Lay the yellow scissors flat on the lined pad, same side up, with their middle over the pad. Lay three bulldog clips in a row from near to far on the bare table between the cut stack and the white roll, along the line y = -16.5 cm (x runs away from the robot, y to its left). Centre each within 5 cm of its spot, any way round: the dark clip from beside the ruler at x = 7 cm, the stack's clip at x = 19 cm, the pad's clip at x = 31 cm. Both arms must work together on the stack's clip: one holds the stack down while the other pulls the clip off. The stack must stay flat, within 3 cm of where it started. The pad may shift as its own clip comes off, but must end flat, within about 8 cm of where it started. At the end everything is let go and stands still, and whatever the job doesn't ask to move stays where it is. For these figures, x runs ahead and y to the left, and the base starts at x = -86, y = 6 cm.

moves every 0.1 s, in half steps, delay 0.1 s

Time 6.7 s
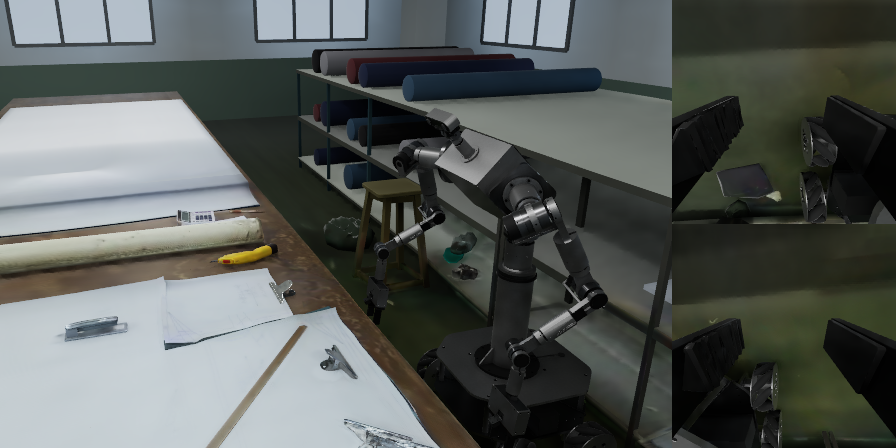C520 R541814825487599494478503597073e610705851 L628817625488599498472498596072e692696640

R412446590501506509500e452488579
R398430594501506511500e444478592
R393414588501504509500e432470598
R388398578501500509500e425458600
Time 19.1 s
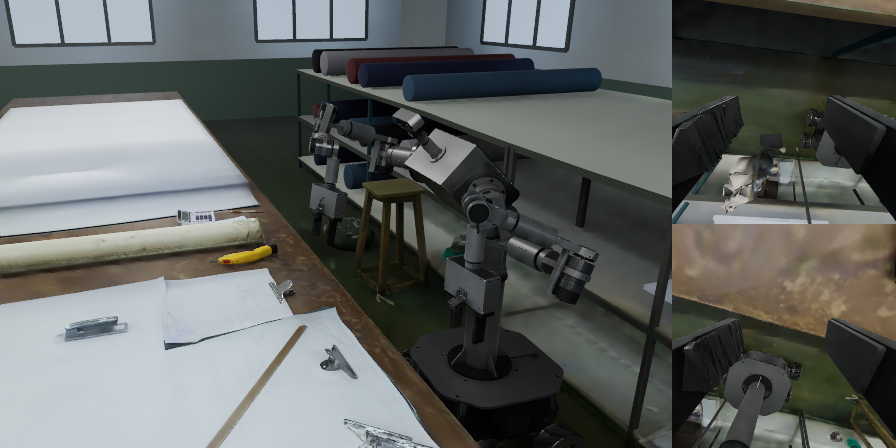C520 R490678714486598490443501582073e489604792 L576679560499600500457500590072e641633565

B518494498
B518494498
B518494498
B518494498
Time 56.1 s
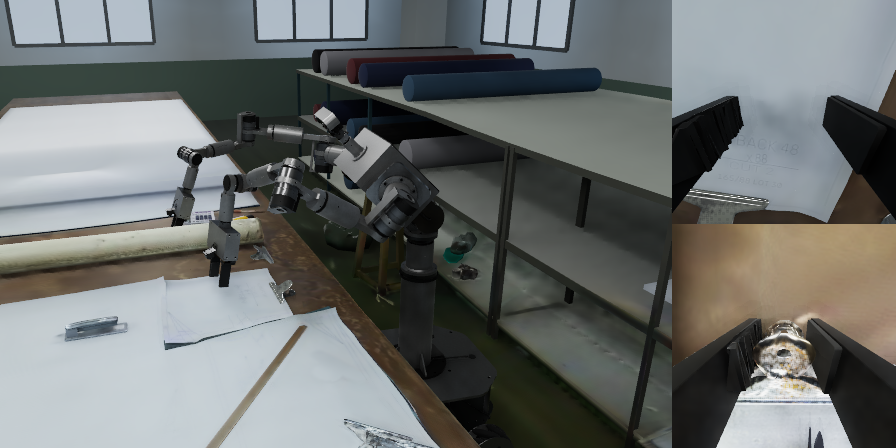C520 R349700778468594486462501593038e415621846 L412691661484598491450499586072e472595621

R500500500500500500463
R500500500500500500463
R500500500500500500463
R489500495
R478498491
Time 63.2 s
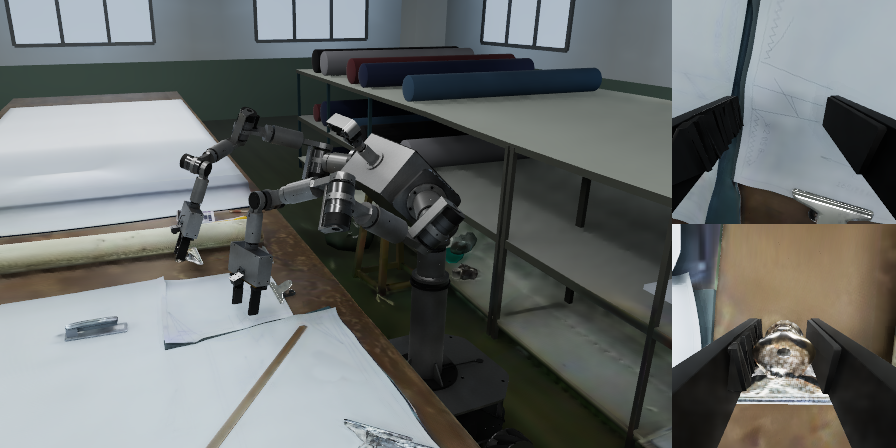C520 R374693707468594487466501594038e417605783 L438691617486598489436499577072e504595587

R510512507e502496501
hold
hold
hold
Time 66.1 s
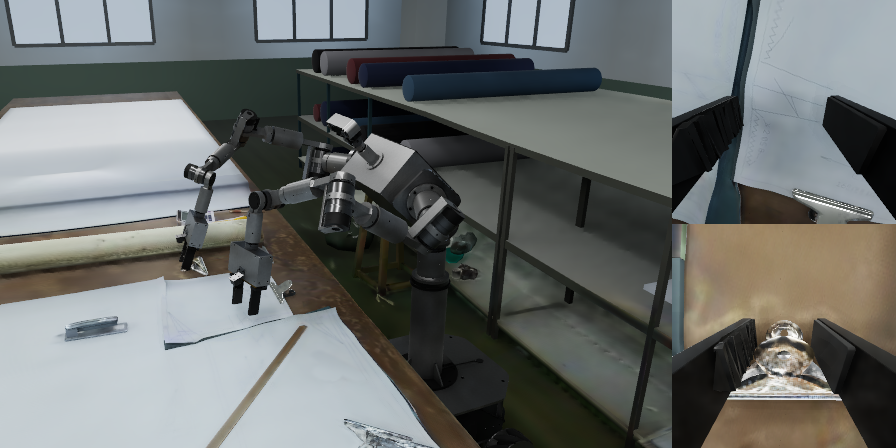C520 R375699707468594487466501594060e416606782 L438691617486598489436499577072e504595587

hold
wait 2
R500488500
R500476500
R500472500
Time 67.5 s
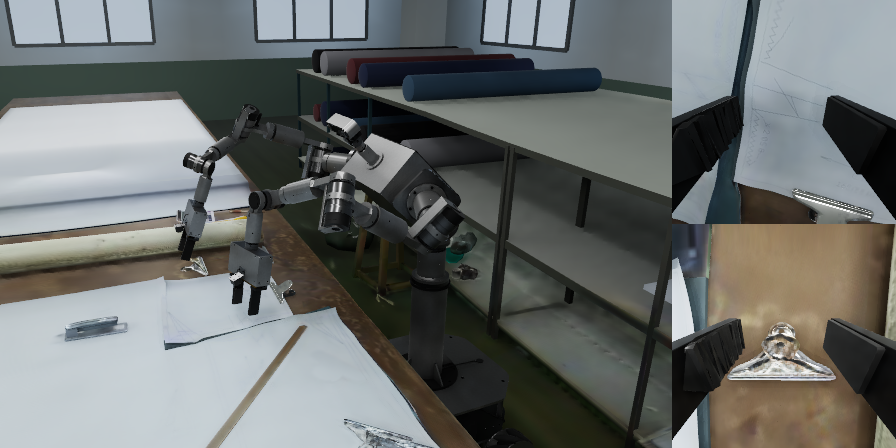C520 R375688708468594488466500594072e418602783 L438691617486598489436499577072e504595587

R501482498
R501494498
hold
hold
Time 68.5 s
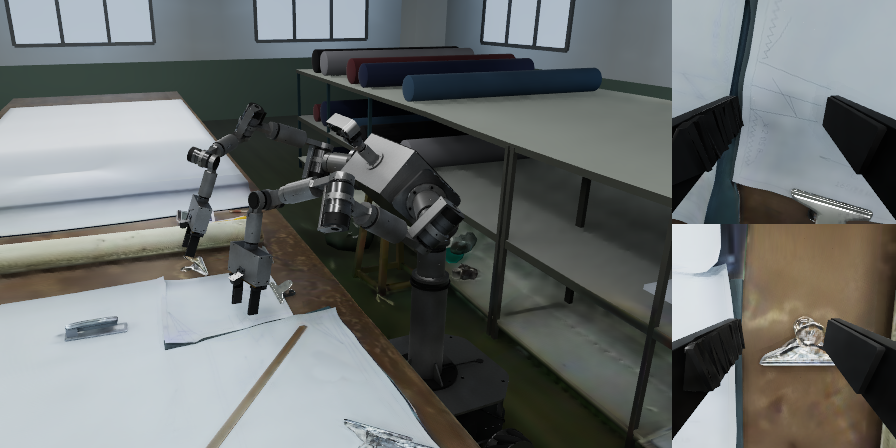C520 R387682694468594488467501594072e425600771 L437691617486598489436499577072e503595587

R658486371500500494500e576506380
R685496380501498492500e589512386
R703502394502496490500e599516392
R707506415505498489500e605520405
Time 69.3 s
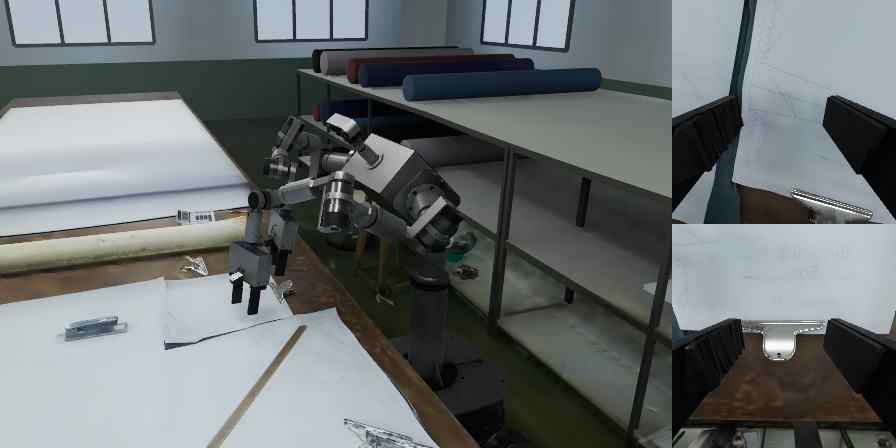C520 R463683660484598493467501594072e459606735 L437691617486598489436499577072e503595587

R529502497e516504492
R504500500
hold
hold
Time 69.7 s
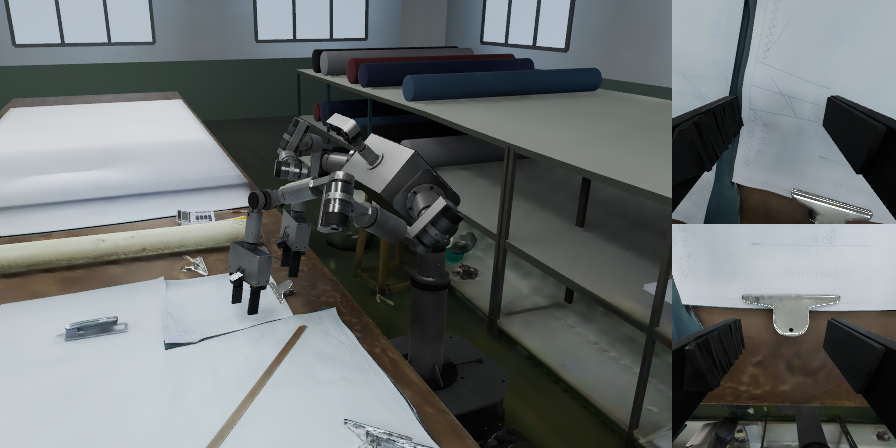C520 R466683659484598493467501594072e462607734 L437691617486598489436499577072e503595588

hold
R498512504 L497504507
R497524507 L495510513
R496526509 L494514515
R495524507 L494512515
R497514503 L497506507
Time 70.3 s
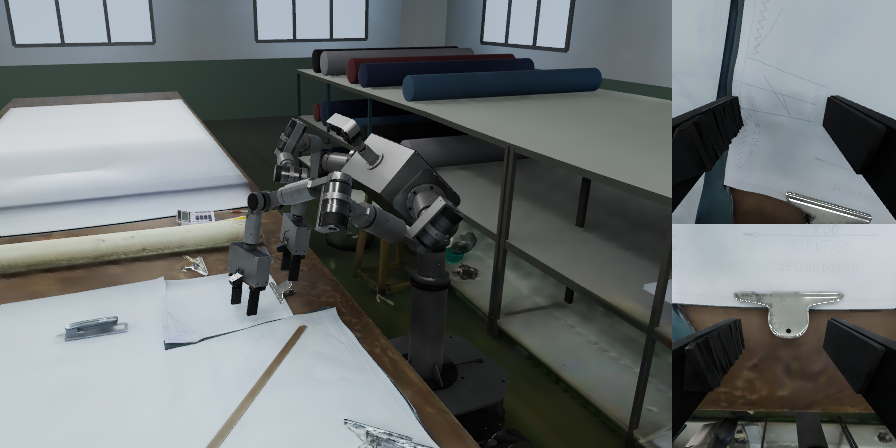C520 R465688661484599493467501594072e460608734 L436694620486598489436499577072e502596590

R498514504e490520498 L498508506
R498518504e488524497 L496510509
R502520501 L498510510
R501518503 L497510507
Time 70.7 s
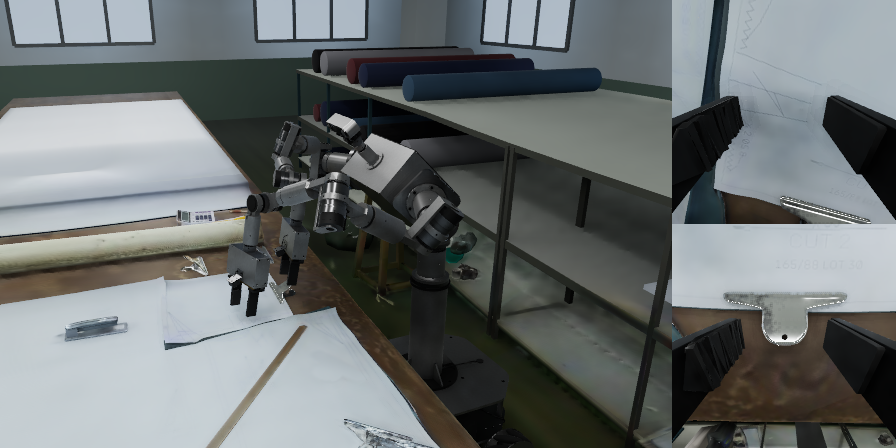C520 R465691661484598493467501594072e458611734 L435695622486598489436499577072e500597591

R499514502 L497508507500498500500
R499514502 L498508506
R499510502 L498506504
R500510500e494518498 L499506502
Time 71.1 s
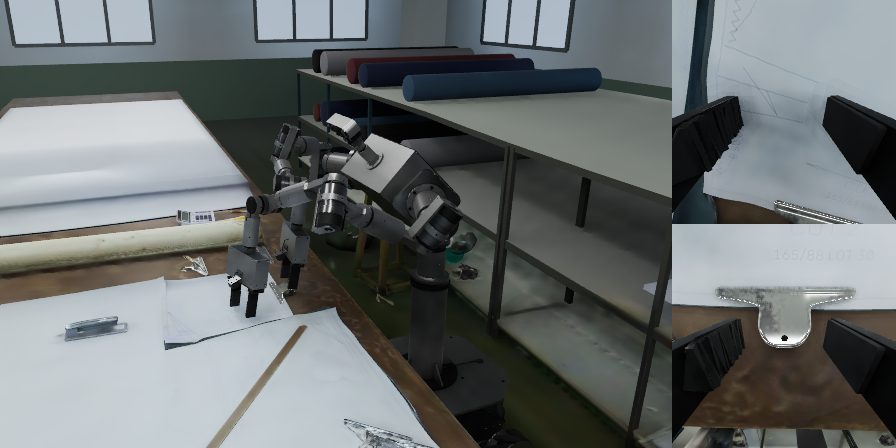C520 R465694662484599493467501594072e457613734 L435697623486598489436499577072e499598593

R500510500e494522498 L499508502
R502510501 L501508503
R500508500 L502506501
R500508500 L500504500
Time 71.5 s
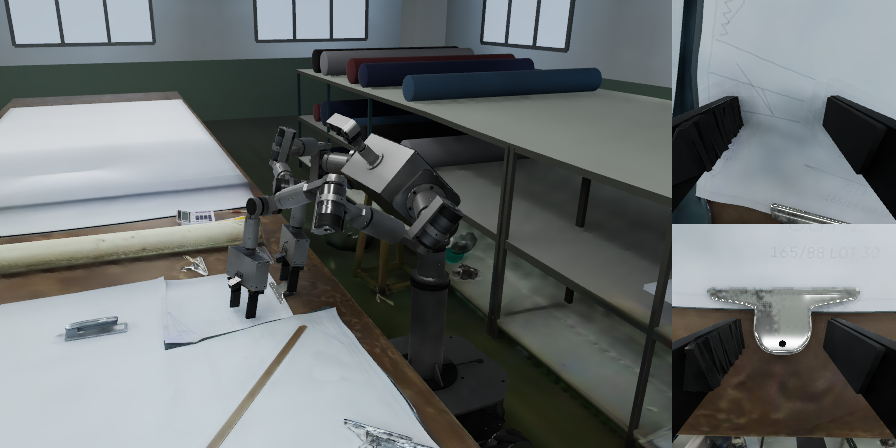C520 R464696662484599493467501594072e455615734 L435698624486598490436499577072e499598593

R500508500 L500504500
R502506501 L500506500
R500506500 L500504500
R500506500e497518497 L500504500
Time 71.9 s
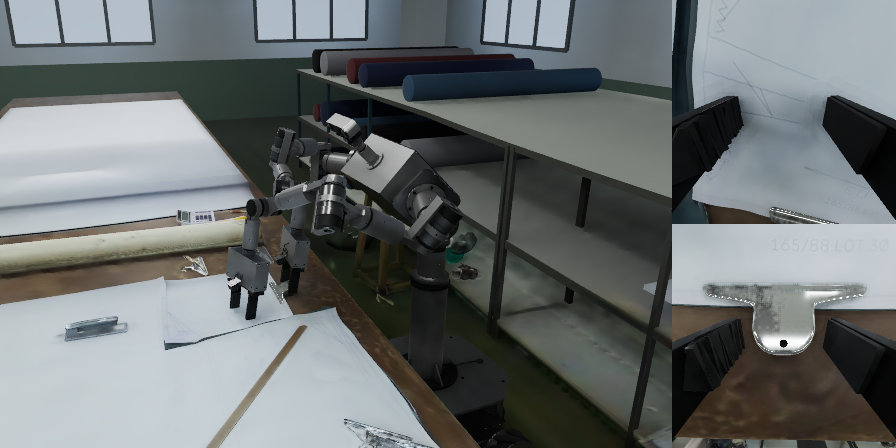C520 R465698662484599493467501594072e455616734 L435699624486598490436499577072e499599593

R500504500e496520498
R503506499 L500504500
R502506501 L500504500
R500504500 L500504500
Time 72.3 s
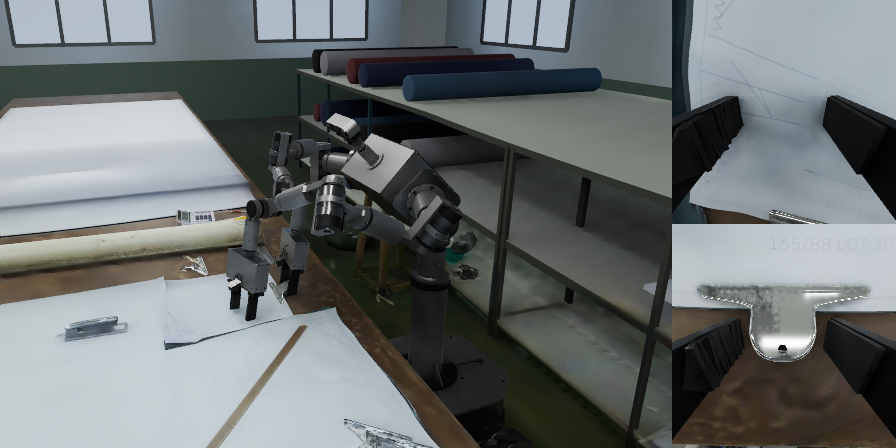C520 R465699662484599493467501594072e454618733 L434700624486598490436499577072e498599593

R500504500
R500504500 L500504500
R500504500 L500504500
R500504500e499516497 L500504500
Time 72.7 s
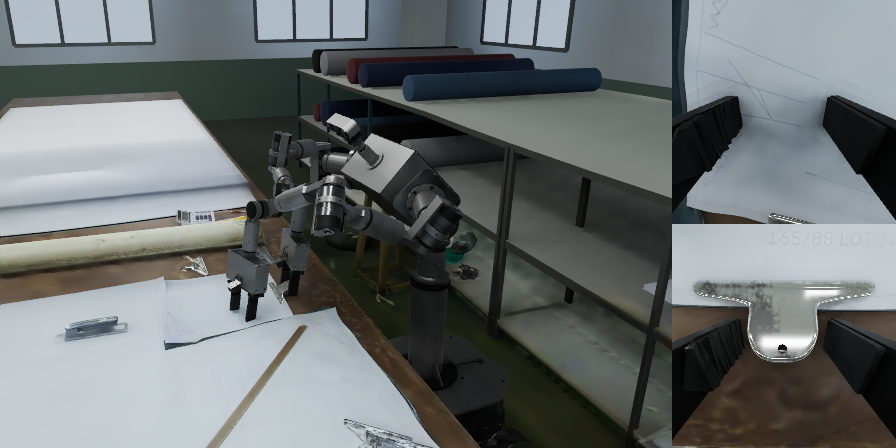C520 R465700662484599493467501594072e454619733 L434700624486598490436499577072e498599593

R500504500e499518497
R503504499 L500502500
hold
hold
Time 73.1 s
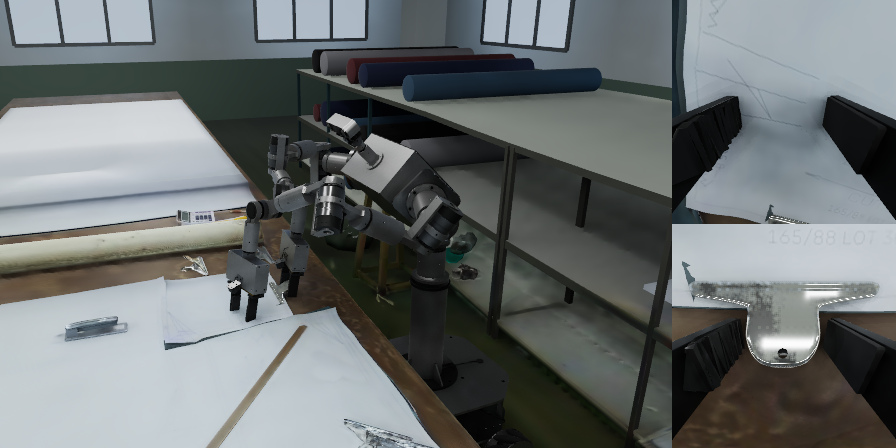C520 R464700662484598493467501594072e454621733 L434701624486598490436499577072e498600593

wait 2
L502504501
L502506501
L500506500
L500504500
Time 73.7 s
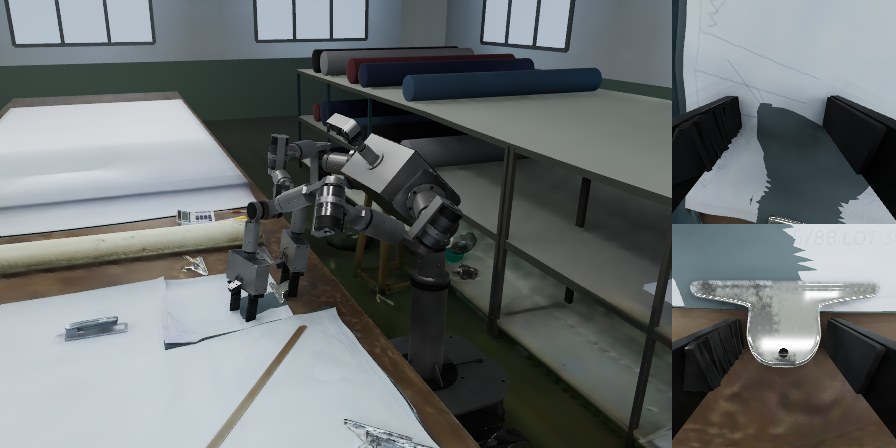C520 R465700661484598493467501594072e454621733 L434701624485598490436498577072e498599593

hold
L501504498
L501504498
L502504501
L502504501
L500504500
L502504501
L503504499
L501504498
L500504500
L502504501
L503504499
L503504499
R500502500500500500460 L500504500
R499502502500500500460
R502502501500500500460 L503504499
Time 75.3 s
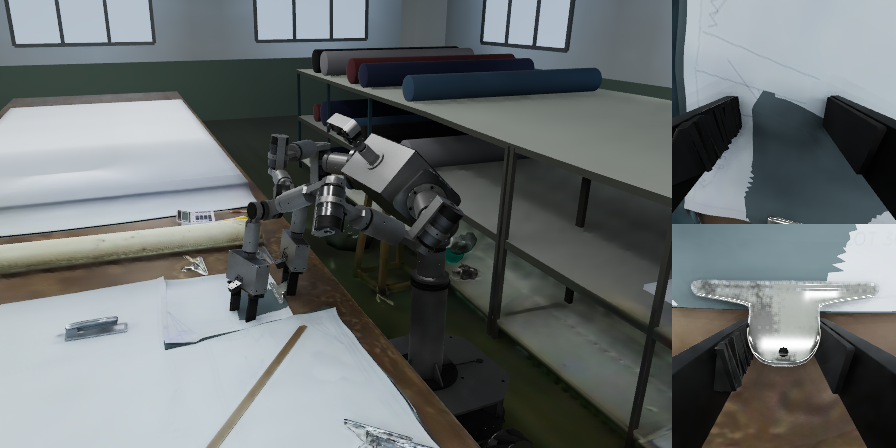C520 R465700661484598493467501594048e454621733 L434701624485598490435498576072e498599593

R500502500500500500460 L502504501
R500502500500500500460 L500504500
R500502500501500498460
R513500505 L503504499
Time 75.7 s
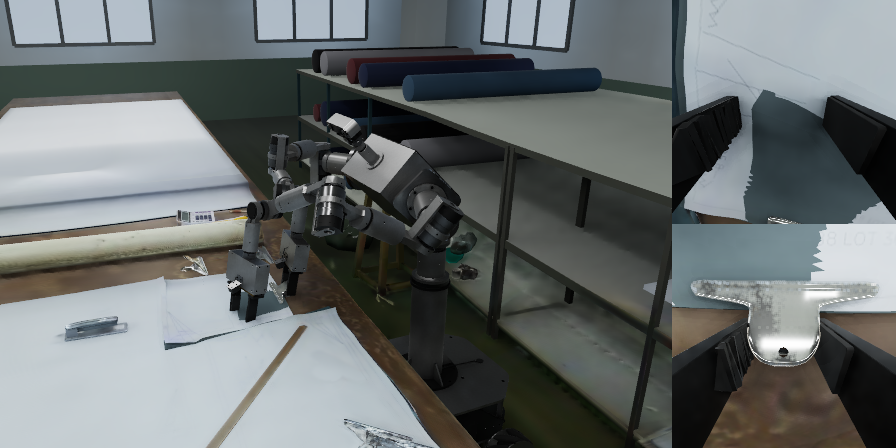C520 R464700661484598493467501594048e454621733 L434701624485598490435498576072e498599593

R522500509 L503504499
R524500510 L502504501
R523500507 L500504500
R523502507 L500504500
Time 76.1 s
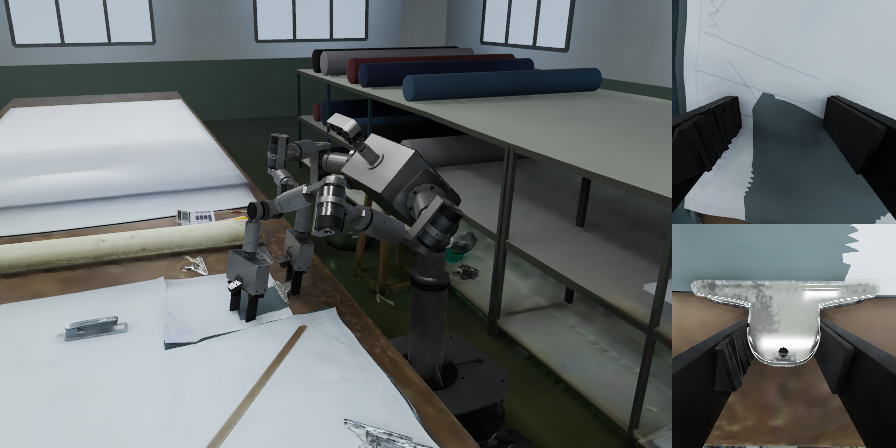C520 R468700663484598493467501594048e454621733 L434701624485598490436498576072e499599593

R527502509 L502504501
R527500509 L503504499
R522500509e502514496 L501504498
R511490505e501512498 L500504500
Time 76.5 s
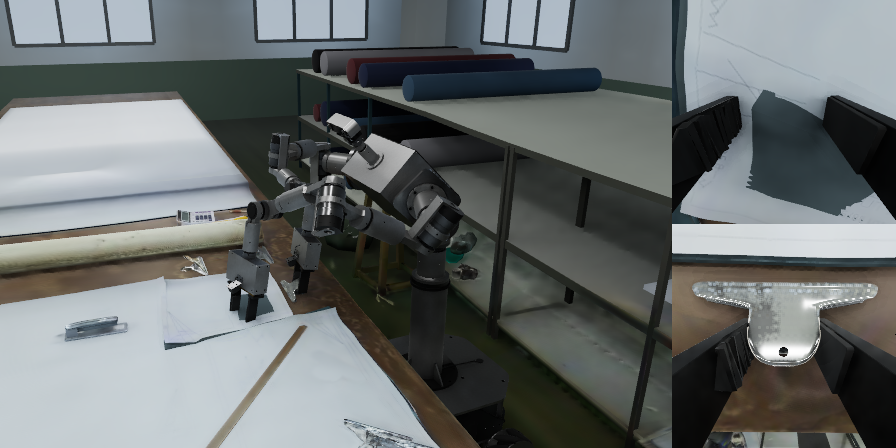C520 R475700665484598493467501594048e454620733 L434701624485598490436498576072e499599593

R504480500 L502504501
R501486498 L503504499
R501488498 L501492498
R500484500 L501480498
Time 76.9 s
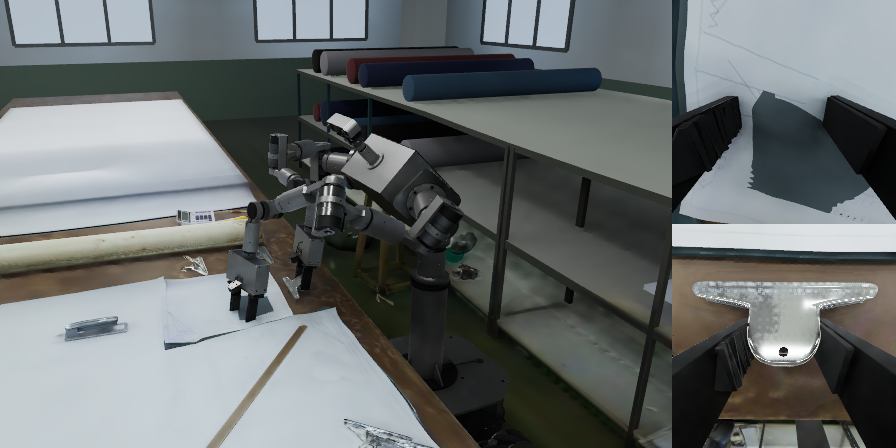C520 R475697665484599493467501594048e454620733 L434701624485598489436498577072e499599593

R500482500 L503476499
R500482500 L501476498
R500482500 L501476492
R500484500e501506498 L503478488
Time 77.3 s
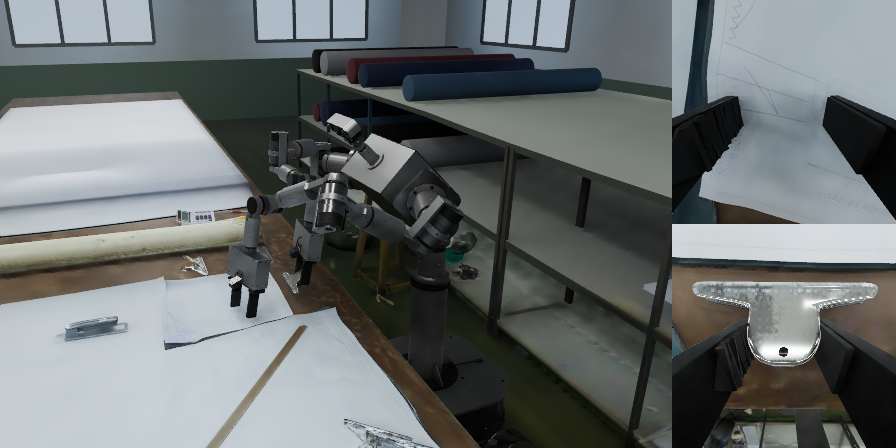C520 R475692665484599494467501594048e455618733 L435695622486598489435499576072e500597592

R500482500e502508496 L504478486
R503482497 L505480489
R501492498 L502490494
hold
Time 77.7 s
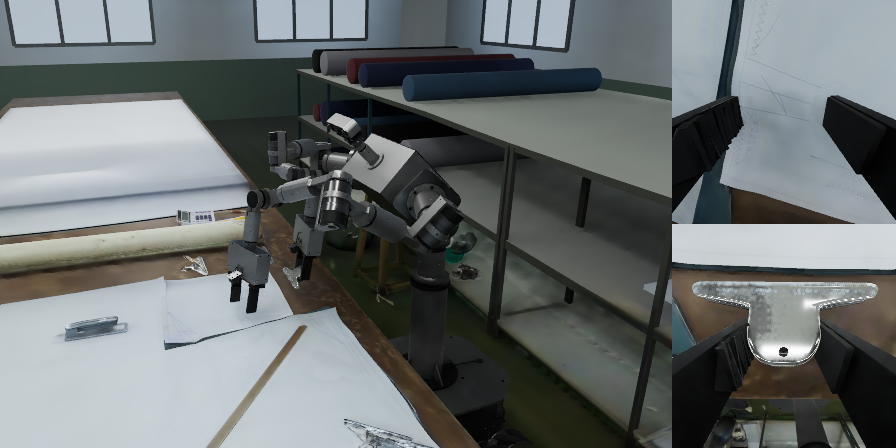C520 R475689665484599493467501594048e455618733 L436691620486598489435499576072e502595590

hold
hold
R487500501499500502490e494498504
R450498505498498506490e471488518
R404494516496496509490e442476539
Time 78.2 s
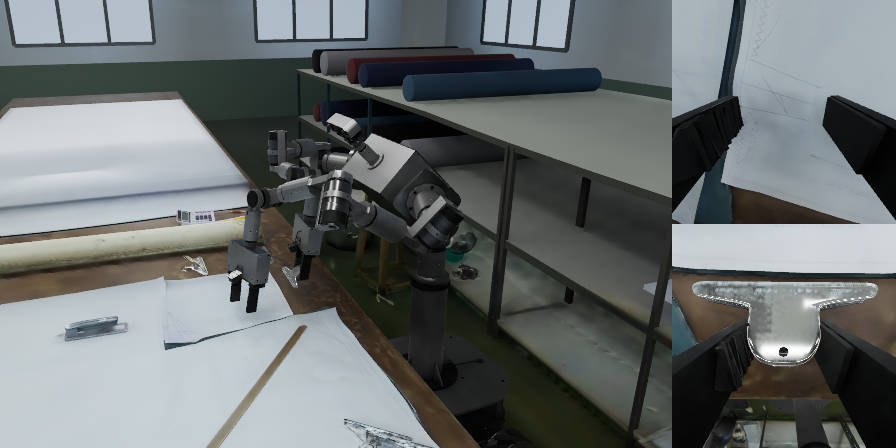C520 R471688666483598492466501594048e451616736 L436691620486598489435499576072e502595590

R368492535495496511490e420466562
R342492559497498512490e406458584
R333496586499498508490e404454605
R340506612502500505490e408454624
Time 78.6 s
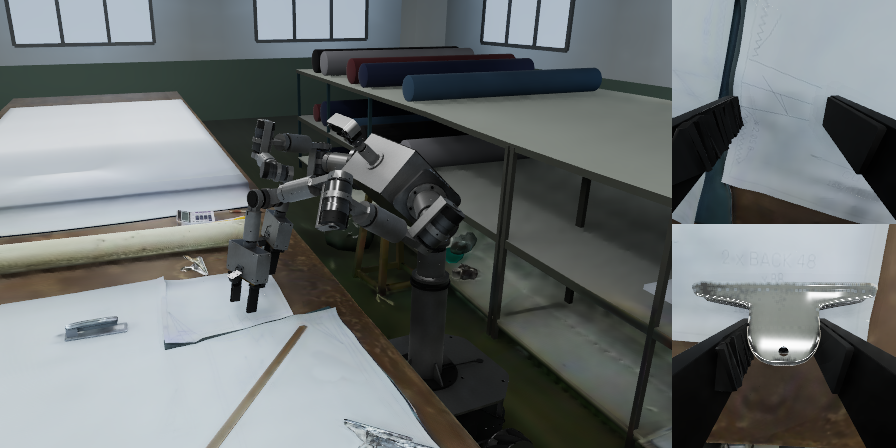C520 R440687677476596489462501592048e435609752 L436691620486598489435499576072e502595590

R358514635504504500490e421460634
R388522646505506493490e434468639
R419528644504506491490e450478633
R451528625503506488490e466486616
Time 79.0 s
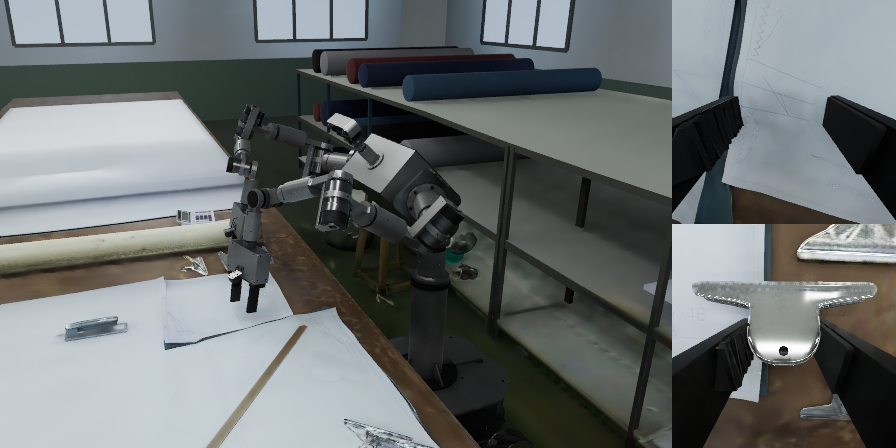C520 R416692707478597492464499593048e421601778 L436691620486598489435499576072e502595590

R474526598503506488490e480494589
R486518559501504492490e488498554
R495508522e495500522
R498502504
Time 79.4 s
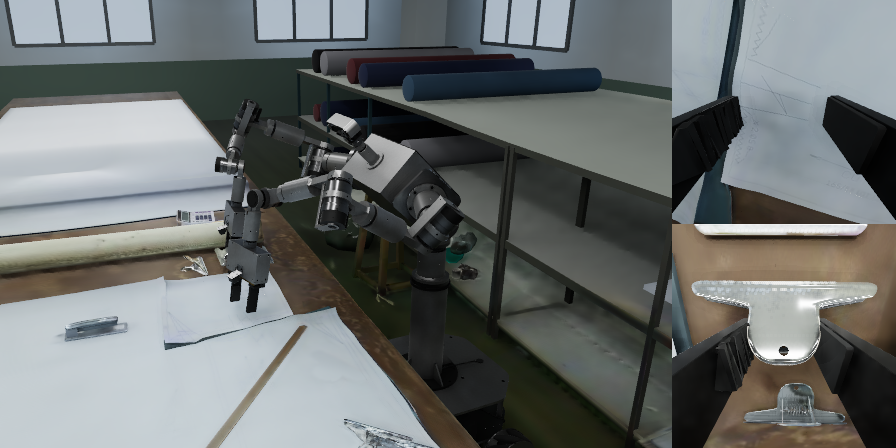C520 R412695721484598494467500594048e417600793 L436691620486598489436499576072e502595590

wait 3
R500506500
R500510500
R502512501
R502510501
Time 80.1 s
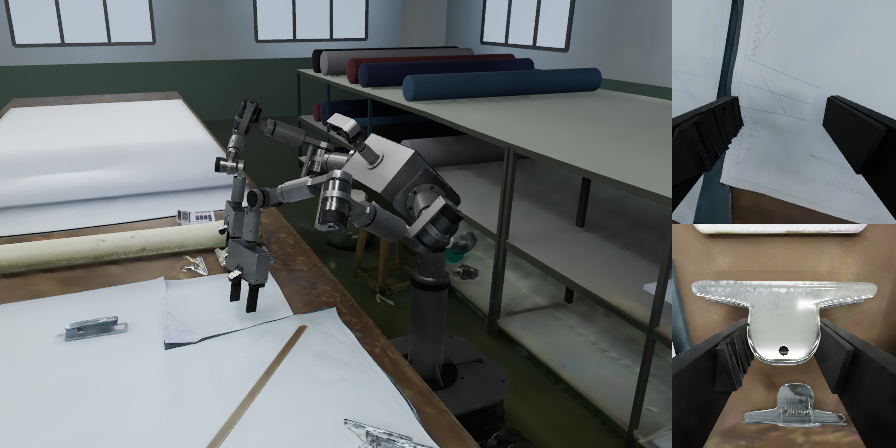C520 R412696721484598493466501594048e417600793 L436691620486598489436499576072e502595590

R500508500
R499508502
R499508502
R500508500
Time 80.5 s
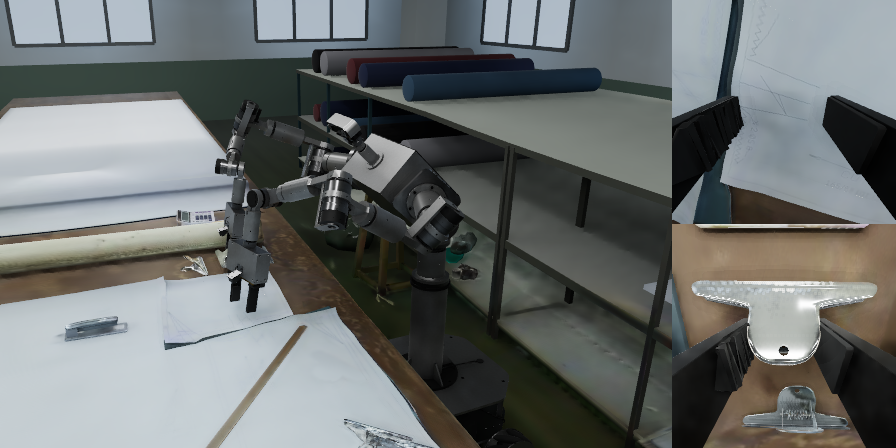C520 R412697721484598493466501594048e417600793 L436691620486598489436499576072e502595590

R502508501
R502506501
R500506500
R500508500
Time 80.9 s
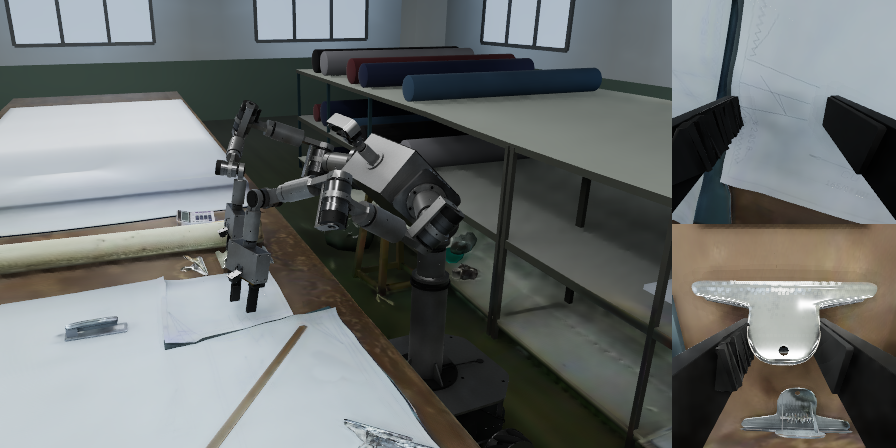C520 R412698721484598493466501594048e417601792 L436691620486598489436499576072e502595590

R500508500
R500506500
R499506502
R500506500
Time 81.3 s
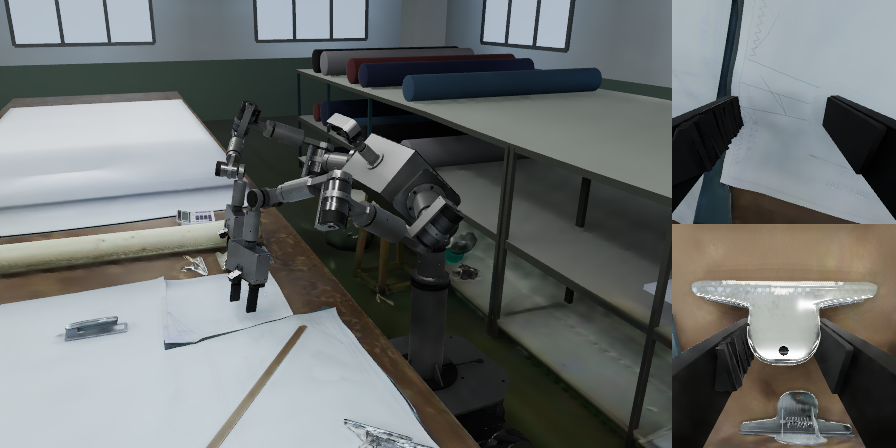C520 R412699721484598493466501594048e416601792 L436691620486598489436499576072e502595590

R500506500
R500504500
hold
hold
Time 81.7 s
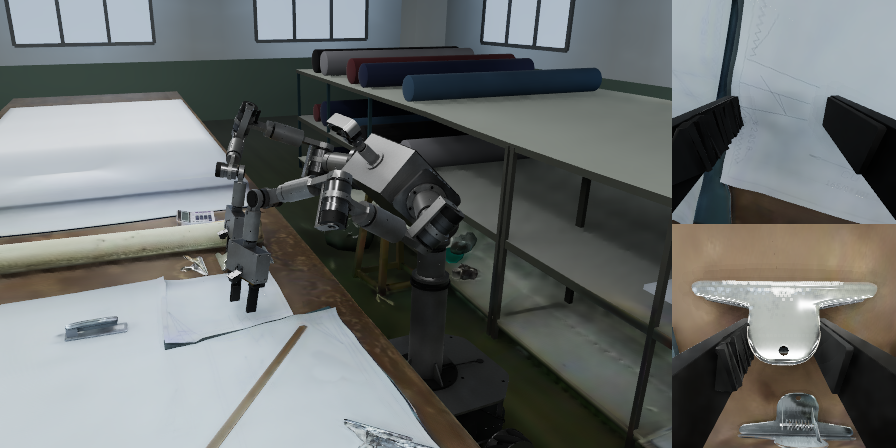C520 R412700721484598493466501594048e416601792 L436691620486598489436499576072e502595590

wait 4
R502502501500500500526
R500502500500500500526
R500502500500500500516
hold
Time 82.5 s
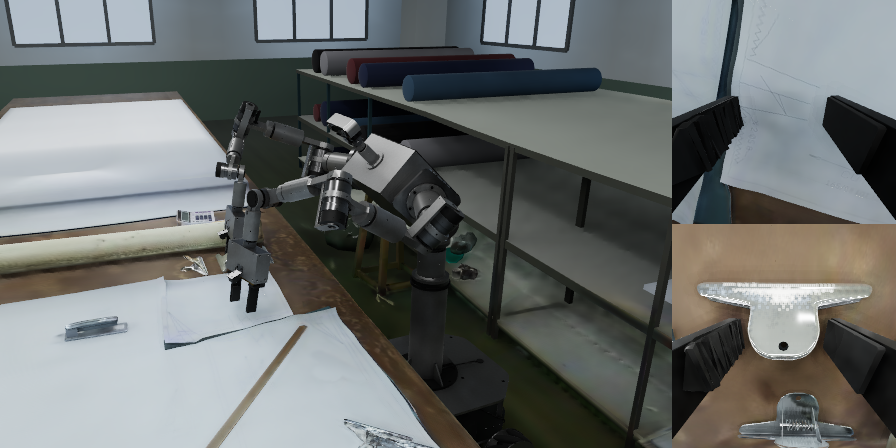C520 R412700721484598493466501594072e416601792 L436691620486598489436499576072e502595590

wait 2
R500490500 L500494500
R500478500 L500488500
R500474500 L500486500
R500482500 L500490500
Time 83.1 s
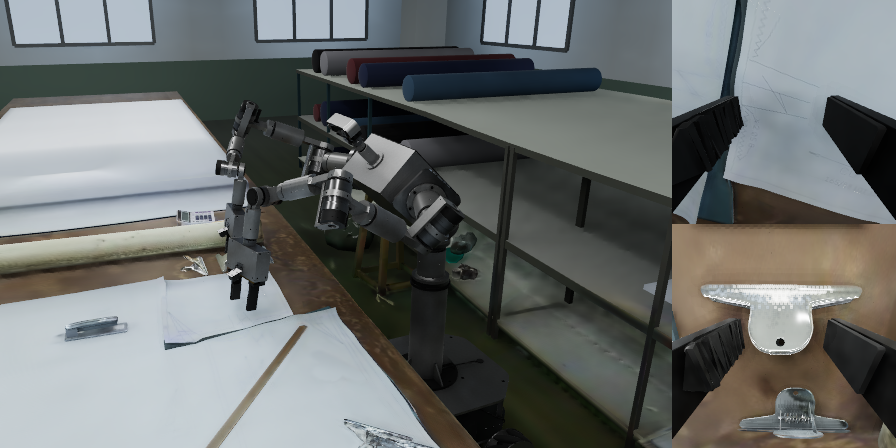C520 R412697721484598494466500594072e417600793 L436689620486598489436499576072e502594590

R501482498 L500488500
R500478500 L500486500
R500474500 L497486501
R501482498 L500490500
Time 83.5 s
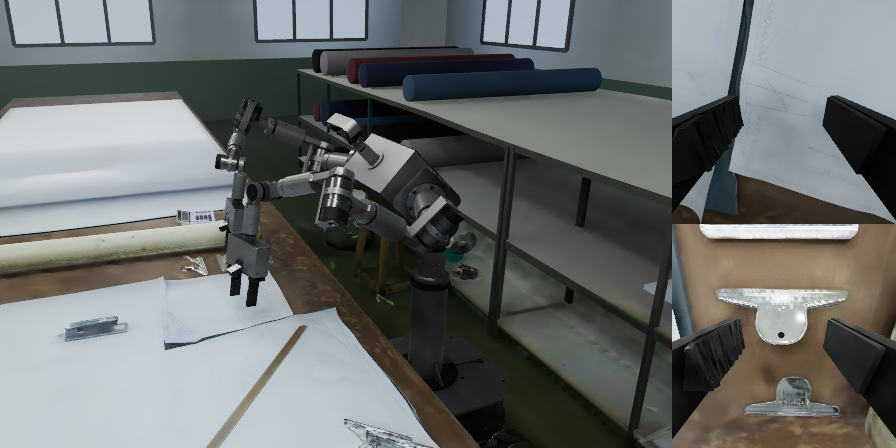C520 R412691722484598494466500594072e418598794 L436686620486598489436499576072e503593590

R499482497 L500490500
R500476500 L500486500
R500474500 L500484500
R500482500 L499490502
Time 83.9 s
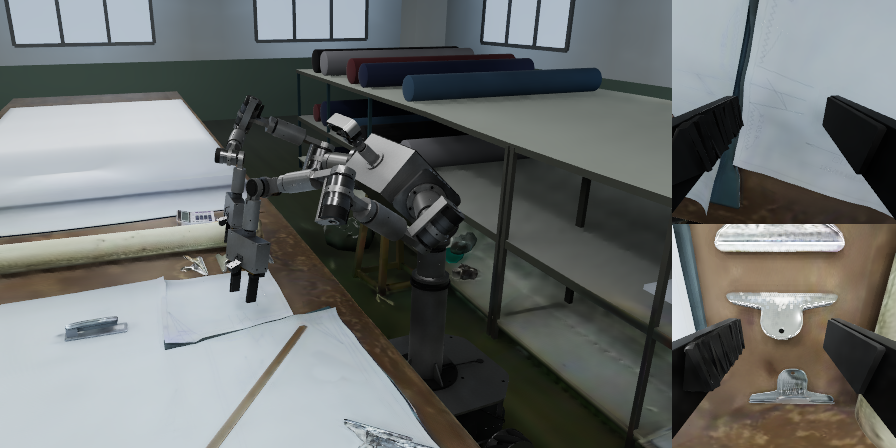C520 R412686722484598494466500594072e419596795 L436682620486598489436499576072e504592590

R501482498 L499490502
R500478500 L500486500
R498474499 L500486500
R499482497 L498490499
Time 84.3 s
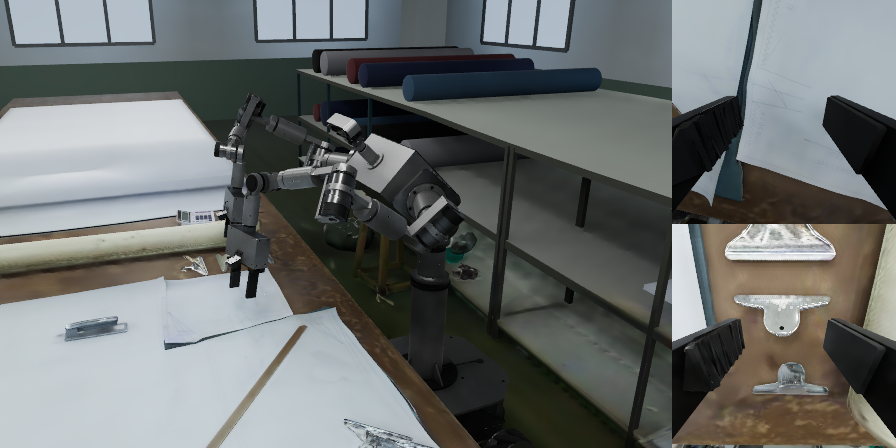C520 R412681722484598494466500594072e419595795 L436679620486598489436499576072e505591591

R501494498
hold
hold
hold
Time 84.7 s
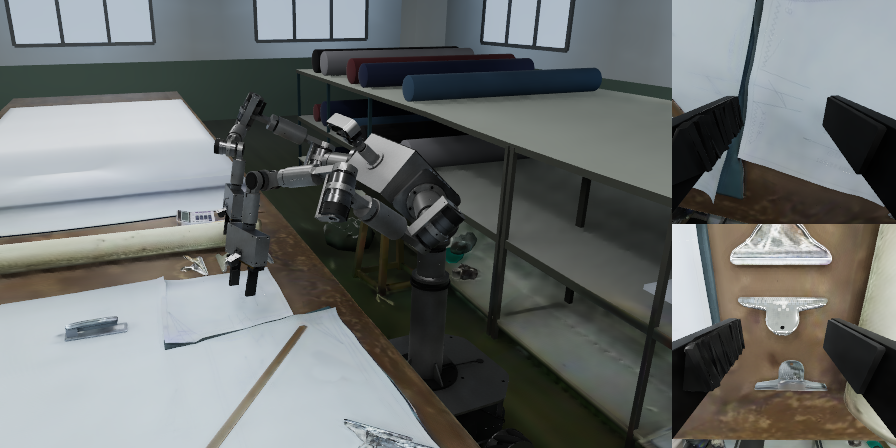C520 R412680721484598494466500594072e420594796 L436679620486598489436499576072e505591591

hold
hold
hold
hold
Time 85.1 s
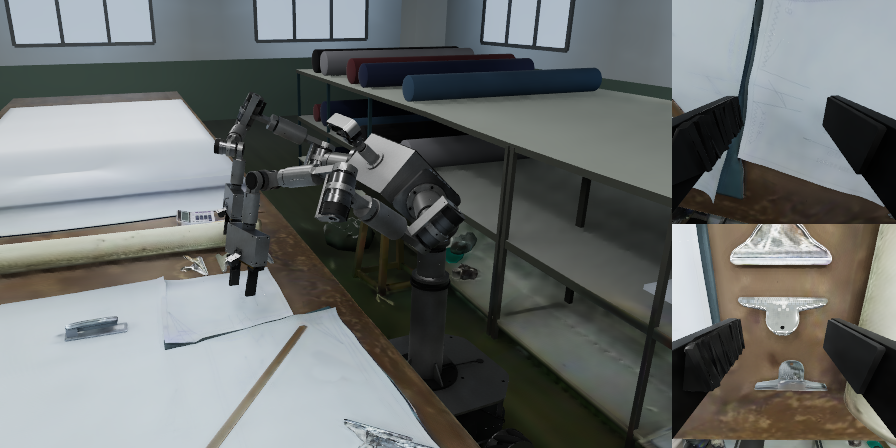C520 R412680721484598494466500594072e420594796 L436679620486598489436499576072e505591591

hold
hold
hold
hold
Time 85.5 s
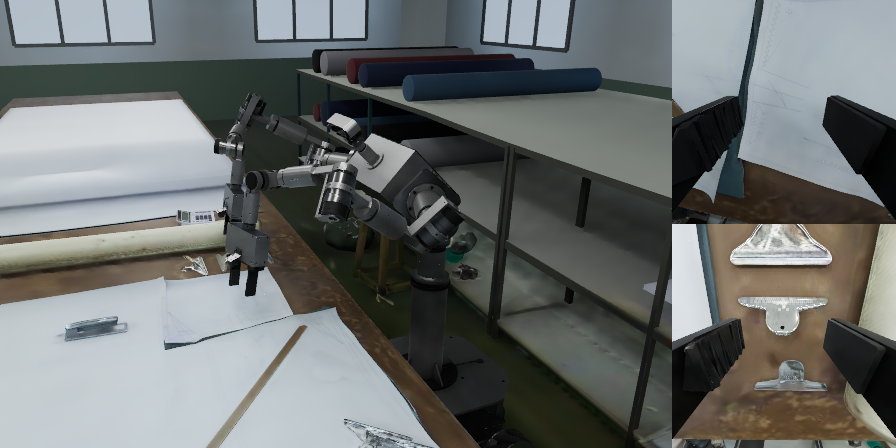C520 R412680721484598494466500594072e420594796 L436679620486598489436499576072e505591591

hold
hold
hold
hold
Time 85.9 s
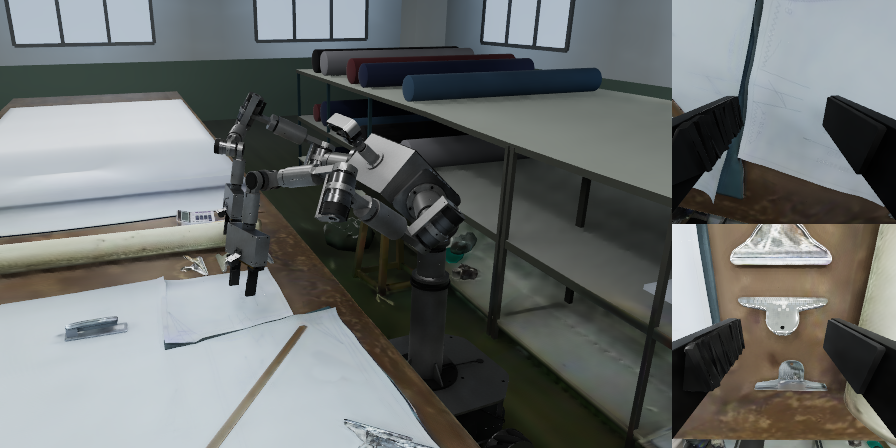C520 R412680721484598494466500594072e420594796 L436679620486598489436499576072e505591591

done
